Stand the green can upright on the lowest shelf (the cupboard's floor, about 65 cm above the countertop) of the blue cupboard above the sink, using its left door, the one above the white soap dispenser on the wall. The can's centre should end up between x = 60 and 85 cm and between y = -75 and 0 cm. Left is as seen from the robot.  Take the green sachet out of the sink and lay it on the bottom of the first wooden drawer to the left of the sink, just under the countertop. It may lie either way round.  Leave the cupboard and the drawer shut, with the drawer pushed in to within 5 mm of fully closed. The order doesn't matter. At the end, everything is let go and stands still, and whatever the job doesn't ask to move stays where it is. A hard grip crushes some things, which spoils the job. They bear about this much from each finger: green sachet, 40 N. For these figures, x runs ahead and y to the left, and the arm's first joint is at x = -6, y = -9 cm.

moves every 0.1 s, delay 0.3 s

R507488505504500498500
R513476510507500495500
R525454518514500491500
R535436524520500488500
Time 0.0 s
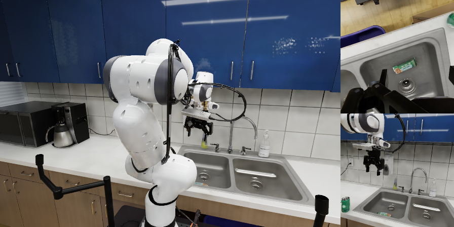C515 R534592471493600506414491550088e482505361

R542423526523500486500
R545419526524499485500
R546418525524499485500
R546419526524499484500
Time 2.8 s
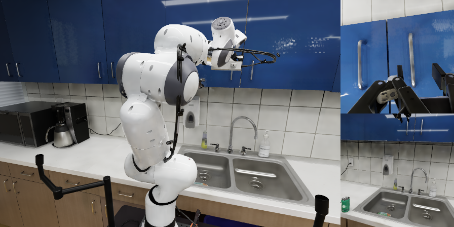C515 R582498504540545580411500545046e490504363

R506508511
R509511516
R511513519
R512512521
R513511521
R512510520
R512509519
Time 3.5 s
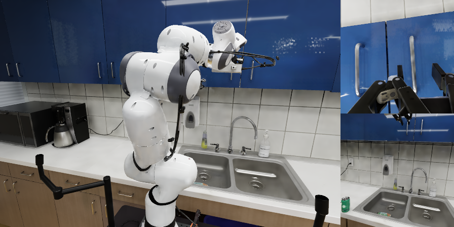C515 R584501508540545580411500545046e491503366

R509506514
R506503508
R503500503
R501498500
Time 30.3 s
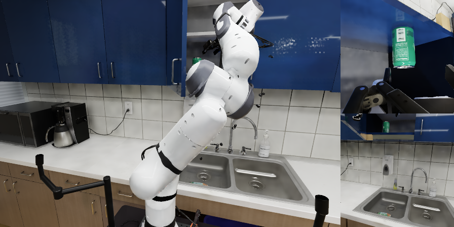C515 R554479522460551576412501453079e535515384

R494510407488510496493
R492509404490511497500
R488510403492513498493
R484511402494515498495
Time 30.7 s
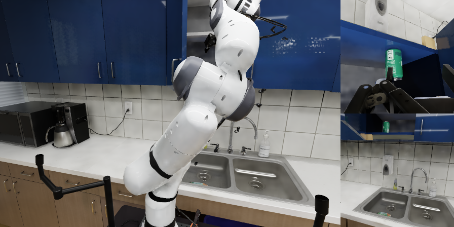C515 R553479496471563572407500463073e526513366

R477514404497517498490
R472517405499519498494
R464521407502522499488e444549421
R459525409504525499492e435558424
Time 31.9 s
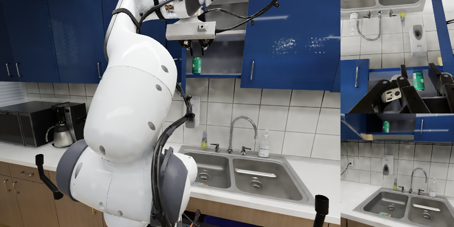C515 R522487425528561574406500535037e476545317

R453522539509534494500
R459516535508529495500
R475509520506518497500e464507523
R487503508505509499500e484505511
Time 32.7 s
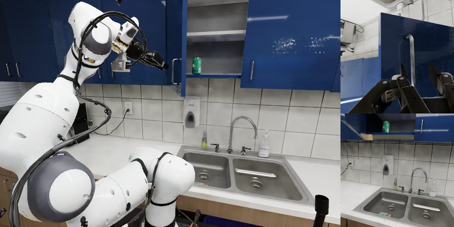C515 R493499441574546549444502583037e438559329

R497497496
R498498497
R499499498
hold
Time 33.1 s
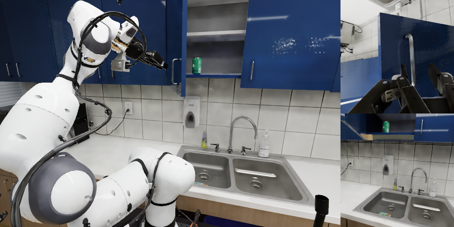C515 R493498440573546550443500582037e438559328

hold
hold
hold
R506504504
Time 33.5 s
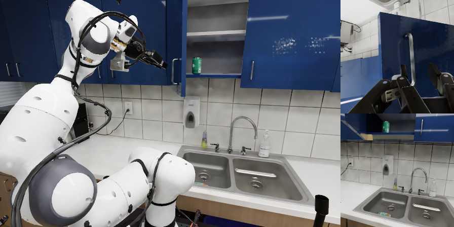C515 R492498439573545551443500582037e439559328

R512508508
R517511512
R522513515e510494495
R524513517e512492493
R524513518
R522514519
R521514518
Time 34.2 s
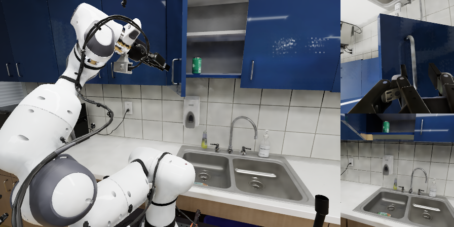C515 R496500441573546550444500583037e439559328

R516510514e516491492
R511507510e516492491
R506504507
R503502506
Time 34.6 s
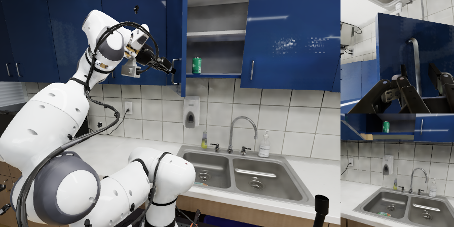C515 R501503445574546550444500583037e441557327

R502501505500499499464
R502501504500499499464
R501501504500499499467e514493493
R500500502500499500476e514494493
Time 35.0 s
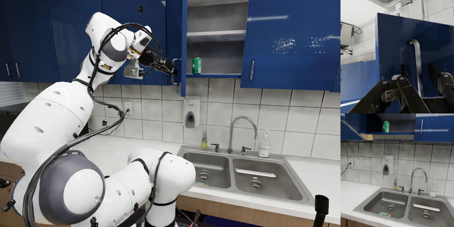C515 R503504446574546550444500583035e443556326

R513500504500497500485
R529500505500496500493
R553500511500493500493
R574500517499491499493
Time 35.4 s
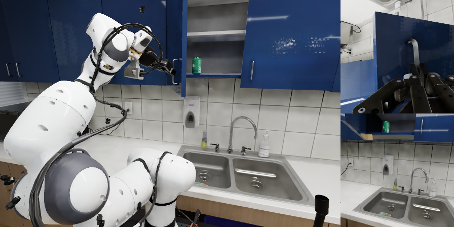C515 R503504447573545551443500582008e446555324

R586500525499489499493
R590500531499488499493
R587500538498488499493
R584500543498488499493
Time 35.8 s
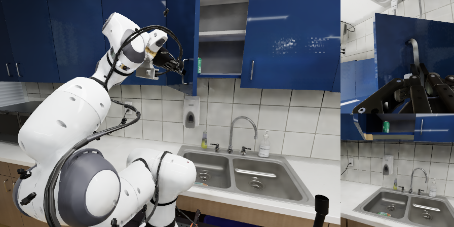C515 R517504449570545556438498579008e451551322

R580500550498489499493
R578500555497489500493
R574500561497489500493
R573500567496489500493
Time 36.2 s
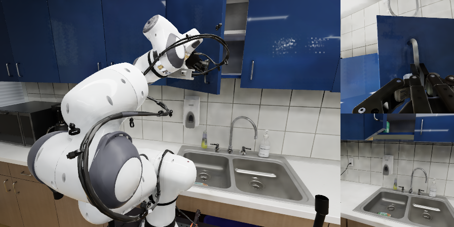C515 R543504459563544565429498570008e461539325

R569500574496489500493
R565500579496489500493
R557500578497490500493
R549500575497490500493
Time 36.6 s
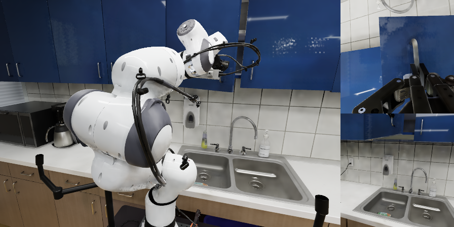C515 R563504475555543572421498561008e475523334

R538500564497492500493
R529500555497493500493
R521500542498495500493
R515500532498495500493
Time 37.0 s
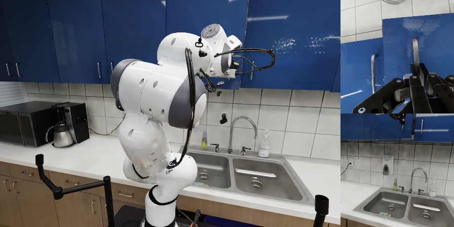C515 R579504495547544577415499553008e492510349

R511500524498496500493
R509500519499496501493
R508500517499497501493
R507500516499497501493
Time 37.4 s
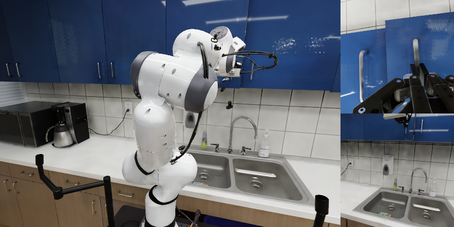C515 R586504508544544578413500549008e500506361

R507500516
R507500516499497500493
R506500512
R504500508
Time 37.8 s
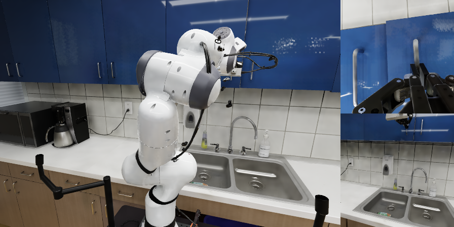C515 R587504512542545579412500547008e503505365

R503500505
R503500505
R503500505
R503500505
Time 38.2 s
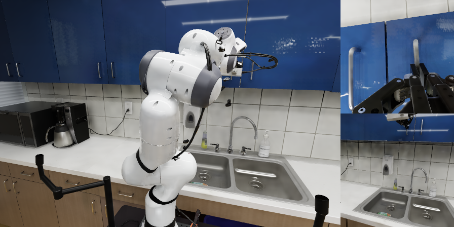C515 R588504514541545579411500546008e504504367

R503500505
R503500505
R503500505499499500525
R503500505499499500525
R503500505500499500524
R503497503500499500515
R503493500501499500506
R503493499
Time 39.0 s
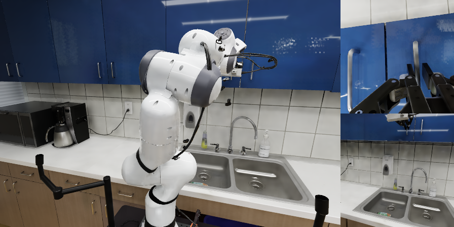C515 R588506515541546579411500546023e504504367

R501495498
R500498499
hold
R498501499
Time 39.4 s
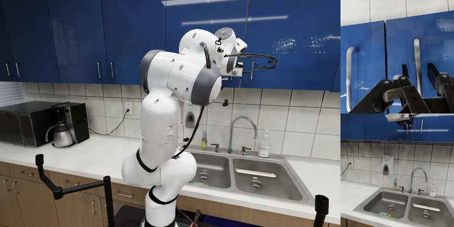C515 R589505516541545579411500545033e504504369

R499502499
R499502499
R493495487
R487489475
R472488456497499500500
R458490439494499498500
R444517445488497496500
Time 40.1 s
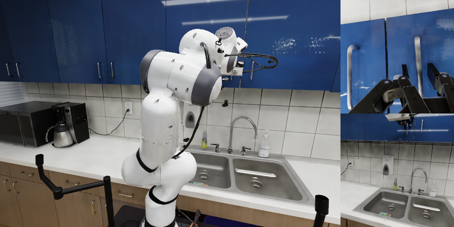C515 R589503515540545580411500545033e504504367

R435544457484495494500
R432567473480494493500
R434579484478494492500
R437582488477494491500
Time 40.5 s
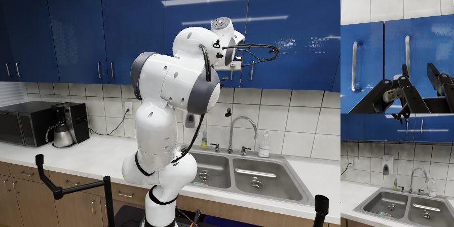C515 R579500504538549578409505542033e500507357

R441580488477494490500
R443578487477494489500
R445577486477495488500
R446576485477495488500
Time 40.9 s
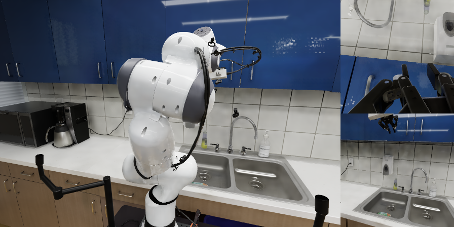C515 R558521502534562570406519529033e495510350

R447575485477495488500
R449574486477495487500
R450574488477495487500
R450574490478494487500
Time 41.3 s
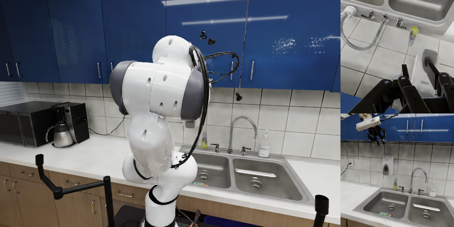C515 R539543502534575557406533513033e492510350

R450574492479494487500
R450573493480494487500
R451572493481494487500
R451572493483493487500
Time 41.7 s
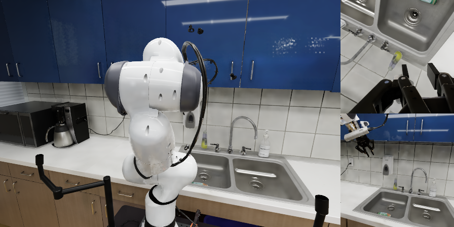C515 R521565500537583542410543494033e490508353

R451572493485493487500
R451571492487493487500
R451571492488492487500
R451571492490492487500
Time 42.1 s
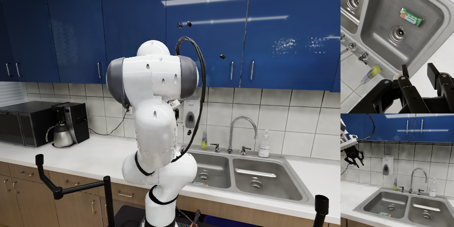C515 R502586499541586530416548475033e488504363

R451571493492491487500
R450571493494490488500
R448571494496490489500
R445571496499489490500
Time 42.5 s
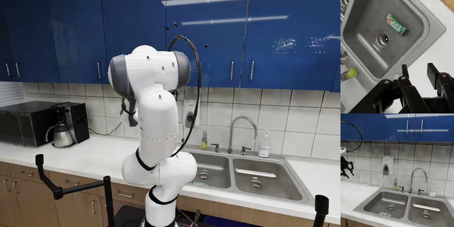C515 R485606497547585524425552459033e485501377

R443571497501488492500
R441571497504486493500
R439572496505486494500
R438572495508485494500
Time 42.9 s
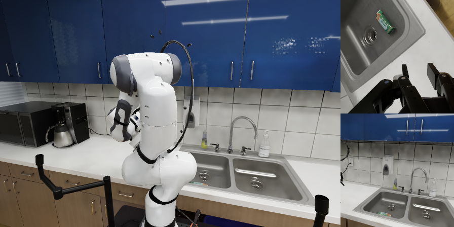C515 R469627493553581525438558447033e480501394

R438571493510484494500
R437571492511484494500
R436571491512483495500
R435571492513483496500
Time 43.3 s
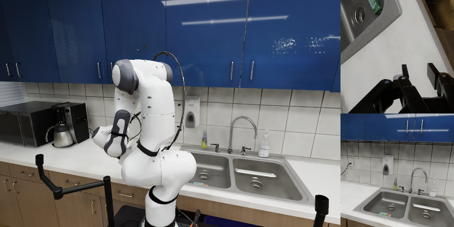C515 R451646490553576538452564439033e474507414

R434571492513483496500
R438569494513484497505
R442567495512485497505
R456563505510488499500
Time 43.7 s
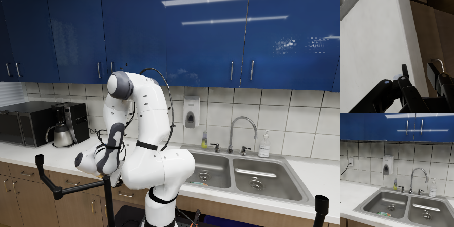C515 R432666486549568555470572438033e461520432

R467558514509490500500
R487549528507494501500
R502541538505498502500
R505527531503500503500
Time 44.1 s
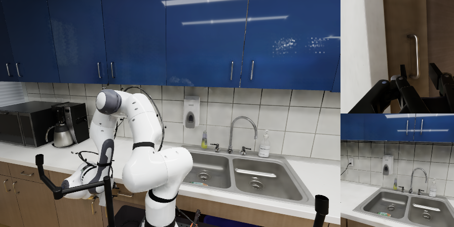C515 R417684483542560568484579441039e445538441

R502515520502501504500
R497507508501500505500
R494503502501499505500
R494501500501499505500
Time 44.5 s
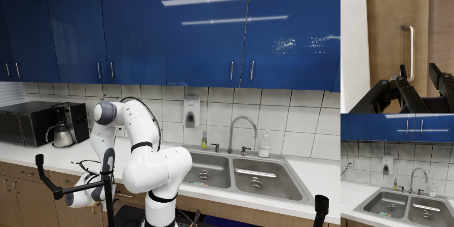C515 R417695491541555572488582444039e441550445

R495502500500500504500
R497502499500500504500
R498502498499500503500
R499502498
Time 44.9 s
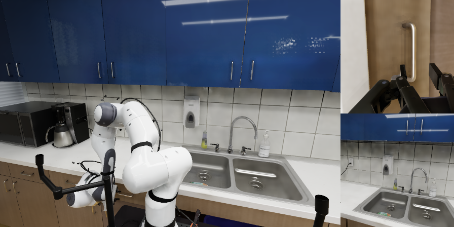C515 R417696493541555573488582445039e441551445

R501502498
R502501498
R502500498
R502500498
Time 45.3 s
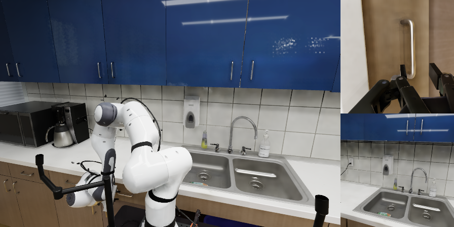C515 R416697493539556573485582445039e441551446

R501499499
hold
hold
hold
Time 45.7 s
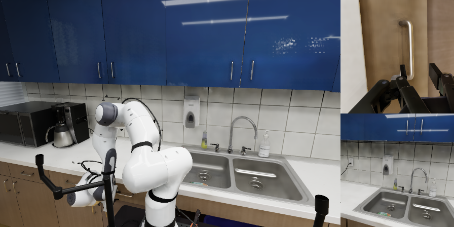C515 R416697492539557572485582444039e442551446

R503502506
R506506512
R509511518
R511515522
R510517523
R508518524
R503515518
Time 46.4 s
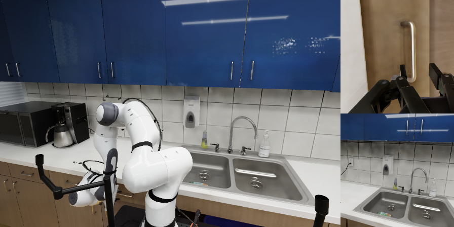C515 R418698495539557573485582444039e443552447

R500511513
R497508508
R496505506
R496504505501500500462
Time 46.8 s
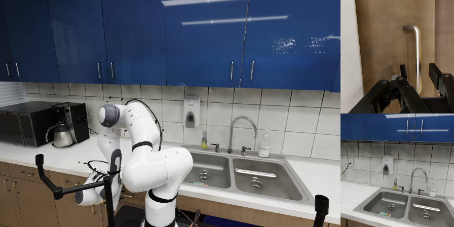C515 R421701499539557572485581444039e444554449

R496503505501500500462
R497503503501500499465
R497502501501500499475
R494501487496499500484
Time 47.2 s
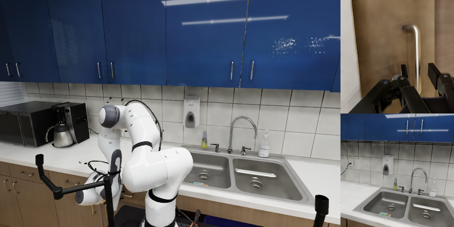C515 R421702500539557572484581444031e444555450

R491500473492499501492
R487501456486499503492
R483501439481499504492
R480501429478499505492
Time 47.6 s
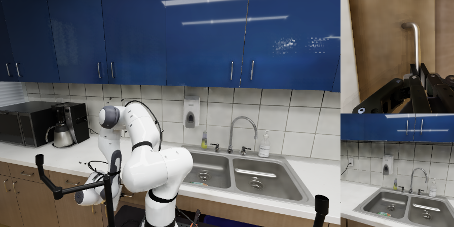C515 R421702501539557572484582444009e444555450

R479501425477499506492
R482501433480499505492
R484501442483499505492
R487500453486499504492
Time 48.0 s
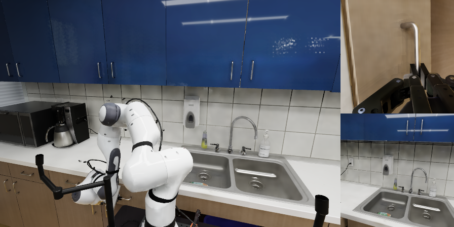C515 R418702491538566565482574436009e445552449

R489500459488499503492
R490500463489499502492
R490500464490500502492
R490500463491500502492
